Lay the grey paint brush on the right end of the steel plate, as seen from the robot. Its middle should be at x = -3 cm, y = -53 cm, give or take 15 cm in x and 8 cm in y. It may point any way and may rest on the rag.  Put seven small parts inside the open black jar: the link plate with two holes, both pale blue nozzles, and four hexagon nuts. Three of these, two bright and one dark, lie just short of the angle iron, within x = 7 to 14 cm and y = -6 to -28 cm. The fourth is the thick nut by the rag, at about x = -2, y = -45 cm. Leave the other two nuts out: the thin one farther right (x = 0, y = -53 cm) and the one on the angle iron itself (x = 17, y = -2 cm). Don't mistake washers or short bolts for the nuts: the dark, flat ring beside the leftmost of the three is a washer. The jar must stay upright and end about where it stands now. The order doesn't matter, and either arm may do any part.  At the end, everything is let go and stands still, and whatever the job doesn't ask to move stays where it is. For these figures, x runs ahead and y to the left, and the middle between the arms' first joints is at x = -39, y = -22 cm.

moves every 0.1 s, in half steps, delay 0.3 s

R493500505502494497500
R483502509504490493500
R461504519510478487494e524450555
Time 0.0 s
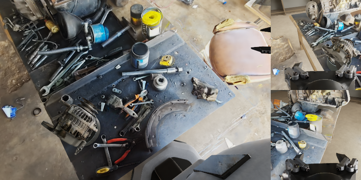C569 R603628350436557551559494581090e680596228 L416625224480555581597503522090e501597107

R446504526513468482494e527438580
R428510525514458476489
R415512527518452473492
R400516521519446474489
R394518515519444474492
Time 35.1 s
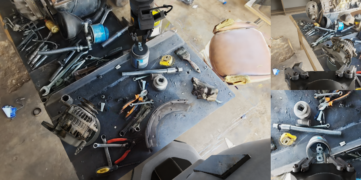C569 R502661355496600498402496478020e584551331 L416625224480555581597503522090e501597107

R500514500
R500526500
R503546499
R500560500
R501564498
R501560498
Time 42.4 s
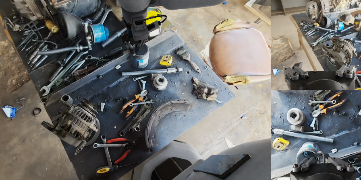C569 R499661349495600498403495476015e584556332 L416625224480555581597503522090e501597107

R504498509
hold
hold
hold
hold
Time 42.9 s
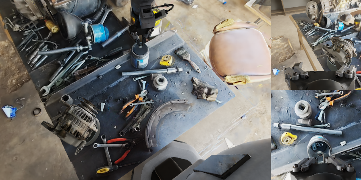C569 R502662355495600497403495478015e586556332 L416625224480555581597503522090e501597107

R499512502
R500526500
R503552499
R503568499e480520502
R504570498e478522501
R505564503
R503546502
R503530499
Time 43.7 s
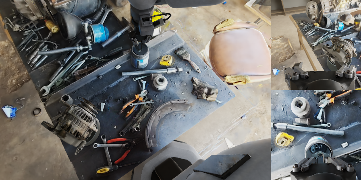C569 R502673355495600497403495477015e584559333 L416625224480555581597503522090e501597107

R501514503500502500514
R502508501501502498506
R502504501
hold
hold
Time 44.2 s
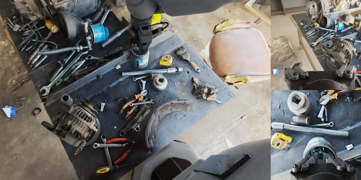C569 R502680355496600497403495478021e582562333 L416625224480555581597503522090e501597107

hold
hold
hold
R500486500
R500472500
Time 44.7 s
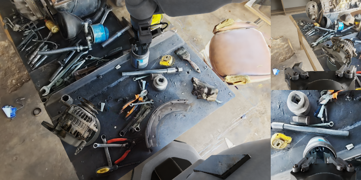C569 R503680355496600497402496478021e582560333 L416625224480555581597503522090e501597107

R497436501
R497408501
R484406491
R477420475
R455450437499502506500
R436468407498506508500e467460481
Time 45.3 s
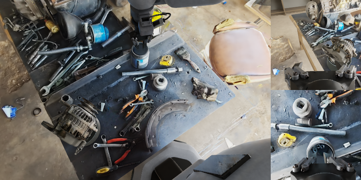C569 R503665354497600497402496479021e582555332 L416625224480555581597503522090e501597107

R428488385493510508500e458468480
R429494390492514509500
R429506387490518513500
R425512385490520513500
R427530386490518513504
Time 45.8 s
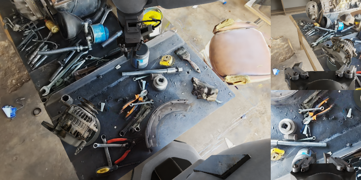C569 R488658332490599494401490489021e577548329 L416625224480555581597503522090e501597107

R427542391489518515500
R437568406489516512500e459568507
R442586420492514509500e458586506
R457598447494510506500
R468596468495504504500
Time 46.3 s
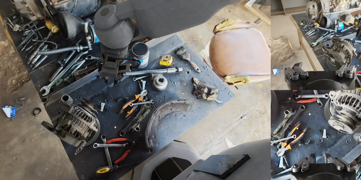C569 R467669305476596489403477510024e567557327 L416625224480555581597503522090e501597107

R482570492
R490546497
R490516501e499530502
R496506500e505522503
R496498500
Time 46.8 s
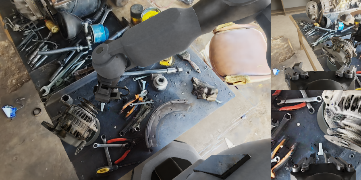C569 R461687299474596488404475514024e560571328 L416625224480555581597503522090e501597107

R496496502
R496496502
R496496502
R499498502
R499498502
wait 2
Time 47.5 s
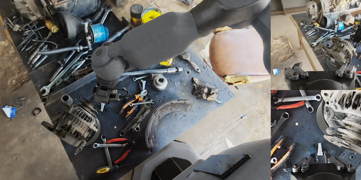C569 R460687299473596488404475514024e560574327 L416625224480555581597503522090e501597107

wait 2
R498512496
R497524494
R496534491
R497538494
R498528496e497534498
R499518497e502530501
R499508497498502499476
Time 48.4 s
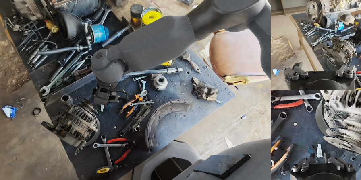C569 R459693298473596488404475514024e559577327 L416625224480555581597503522090e501597107

R500506500500502500476
R501504498500500500486
R501504498500500500487
R501504498498500499487
R502504497498500499487
